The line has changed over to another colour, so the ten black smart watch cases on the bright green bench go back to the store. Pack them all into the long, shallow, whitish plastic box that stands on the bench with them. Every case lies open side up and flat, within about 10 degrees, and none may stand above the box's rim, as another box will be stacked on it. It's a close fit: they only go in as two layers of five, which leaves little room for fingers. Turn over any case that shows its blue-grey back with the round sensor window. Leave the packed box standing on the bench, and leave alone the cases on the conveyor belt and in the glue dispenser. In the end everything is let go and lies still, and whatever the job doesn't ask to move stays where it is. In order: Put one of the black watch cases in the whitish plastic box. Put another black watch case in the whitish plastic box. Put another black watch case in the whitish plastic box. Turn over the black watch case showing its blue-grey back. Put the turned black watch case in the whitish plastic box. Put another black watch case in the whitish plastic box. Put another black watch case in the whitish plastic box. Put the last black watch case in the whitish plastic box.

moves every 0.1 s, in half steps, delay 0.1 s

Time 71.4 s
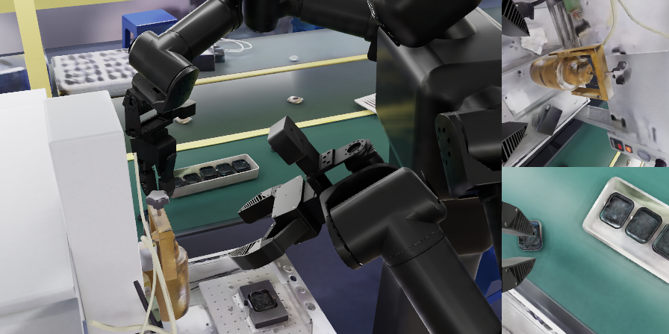C531 R445680513500600499584500446026e502582545 L487636419419558512514499599094e579641362

R487520492502494499500
R498508497
hold
hold
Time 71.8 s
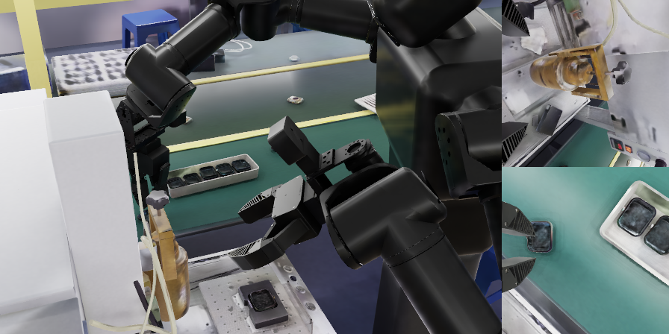C531 R443683510500600500587500450026e501584539 L487636419419558512514499599094e579641362

hold
R505514504500502500491
R511526502500504500491
R513532500499502498493
R508530497
R503524500
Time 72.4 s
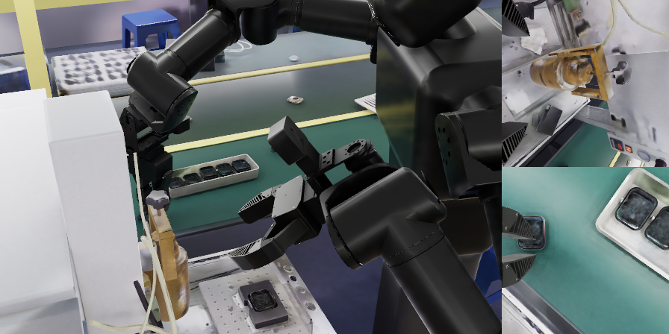C531 R445688510500600499586500448018e501587540 L487636419419558512514499599094e579641362

R500516500
R500508500501500502483
R498504501501500502483
R502500499500500500490
